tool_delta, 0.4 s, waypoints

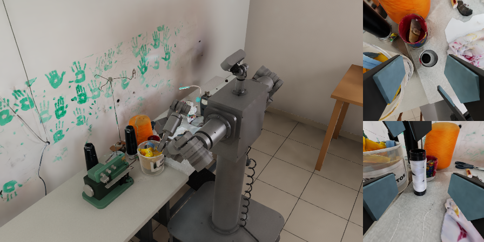R -18 1200 1542, -92 34 21, 22 0 98, 71. L -97 1144 1534, -22 93 30, 82 1 57, 56. Camera 1314, 0 56 83, 100 0 0

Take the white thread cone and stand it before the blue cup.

R500500500500500500501 L504482457499501500499
